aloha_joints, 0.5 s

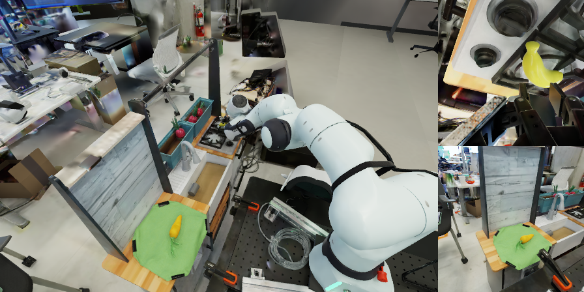R joints -48 85 0 -47 -23 169 31, 600 -646 99, 33 -50 -80, 83 55 0, 28. Camera 218 343 911, 30 -66 -69, -91 -41 0
[-0.831, 1.488, -0.008, -0.826, -0.408, 2.947, 0.538, 0.33]

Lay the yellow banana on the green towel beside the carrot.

[-0.829, 1.483, -0.021, -0.863, -0.416, 2.986, 0.547, 0.33]
